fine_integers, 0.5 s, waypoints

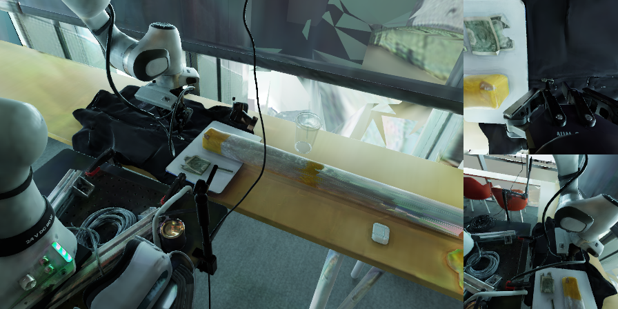R 550 37 60, -3 -1 -100, -1 100 -1, 31. Camera -152 -544 745, 66 34 -67, 47 -89 0
54964,3716,5970,149,-31129,153,3111

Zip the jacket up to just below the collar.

55725,3617,3951,252,-31404,84,3160
